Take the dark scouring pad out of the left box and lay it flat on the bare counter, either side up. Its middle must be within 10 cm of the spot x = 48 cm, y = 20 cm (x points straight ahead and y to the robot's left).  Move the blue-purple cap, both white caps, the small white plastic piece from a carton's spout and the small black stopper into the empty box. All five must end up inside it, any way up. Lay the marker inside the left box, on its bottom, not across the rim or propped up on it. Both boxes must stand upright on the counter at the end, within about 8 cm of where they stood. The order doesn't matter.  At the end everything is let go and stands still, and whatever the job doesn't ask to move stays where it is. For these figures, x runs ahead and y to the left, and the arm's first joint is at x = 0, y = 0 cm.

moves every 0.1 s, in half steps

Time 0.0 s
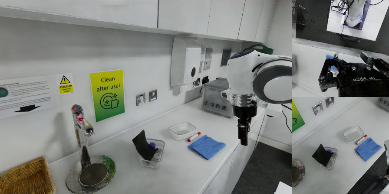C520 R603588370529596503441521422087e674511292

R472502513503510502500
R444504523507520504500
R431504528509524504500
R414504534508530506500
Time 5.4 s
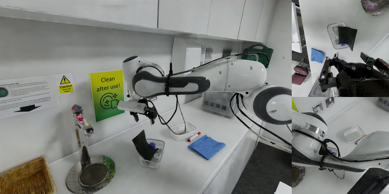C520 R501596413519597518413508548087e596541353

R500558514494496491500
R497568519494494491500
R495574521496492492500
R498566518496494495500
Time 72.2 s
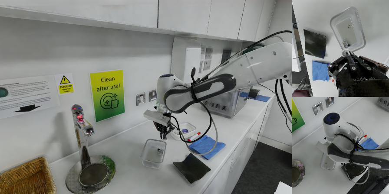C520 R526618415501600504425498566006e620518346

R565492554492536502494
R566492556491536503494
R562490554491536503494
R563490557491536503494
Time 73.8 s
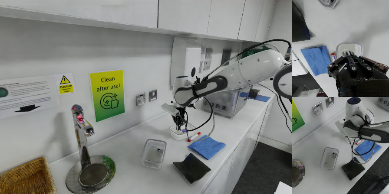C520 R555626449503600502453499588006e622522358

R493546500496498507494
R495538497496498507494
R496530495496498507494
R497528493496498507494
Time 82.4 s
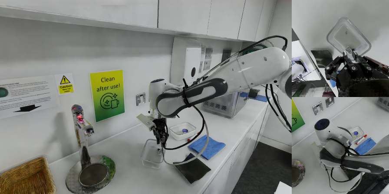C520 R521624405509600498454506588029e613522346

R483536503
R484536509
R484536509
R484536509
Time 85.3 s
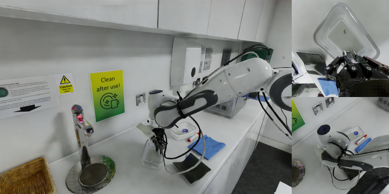C520 R521638409508600498448506585029e608527350

R498500499498474503500
R499500497499484502500
R499500497499492502500
hold
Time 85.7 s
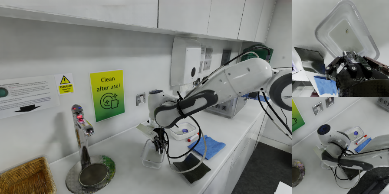C520 R521638410508600498439506579029e608527351

hold
hold
R499500497500498500471
R501502498500498500471
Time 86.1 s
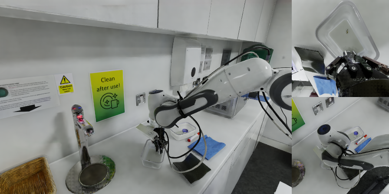C520 R520638409508600498439506579024e609527351

R501502498500500500474
R501502498500500500477
R501502498500500500477
R501502498500500500477
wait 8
R501464498
R501428498
R507392504500496500490
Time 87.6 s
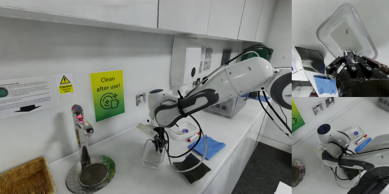C520 R520635409507600498438506578023e610526351

R515366510500490500490
R522386515498476499490
R527418518498462499490
R530454523498454496490
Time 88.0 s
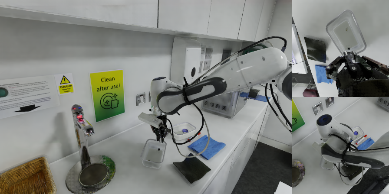C520 R522622412506600500431504572023e614522348

R533476527498450496490
R535486526498448496490
R537486527498446496490
R538486526499446497490
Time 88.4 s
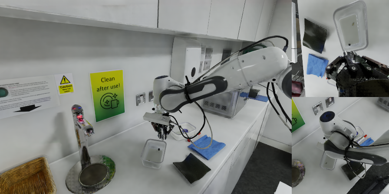C520 R526621417507600502413505548023e616521350

R538484526499444497490
R537482525500444500490
R535482526500444500490
R537482527500446500490
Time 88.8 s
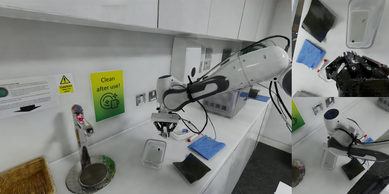C520 R531621422507600503403506522023e618521351

R537482527500446500490
R537482527500446500490
R537482527502444501490
R537482527502444501490
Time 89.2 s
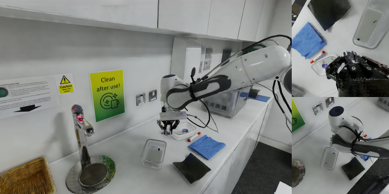C520 R535621426506600504400506498023e620520352

R538482526503444499490
R538482526501446498490
R538482526501446498490
R537482527500446500490
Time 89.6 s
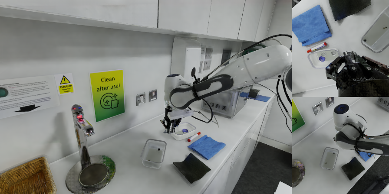C520 R540621432504600506406506466023e623519353

R536482529502446501490
R536482529502444501490
R537482527502444501490
R535482526502446501490
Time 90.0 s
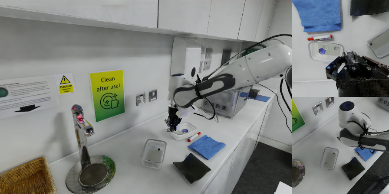C520 R544621437502600507419506441023e625518354

R535482526502446501490
R535482526500446500490
R534482525500446500490
R544482539500458500490
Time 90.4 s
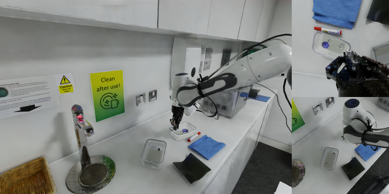C520 R549620441501600507436506423023e627518355

R555484551501470503490
R555484551501482503490
R557498555501490503490
R554512556
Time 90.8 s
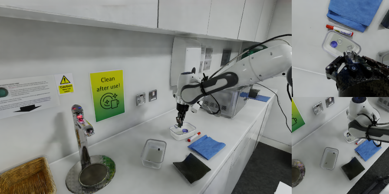C520 R558620450500600508447507416023e630518357

R544518549
R527538535
R510548521
R499552509
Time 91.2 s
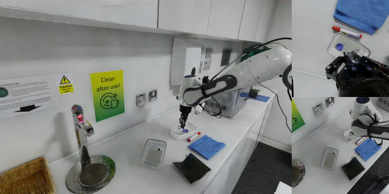C520 R564625455500600508448507415023e631519360

R496548507
R497534508
R499524509
R499516509
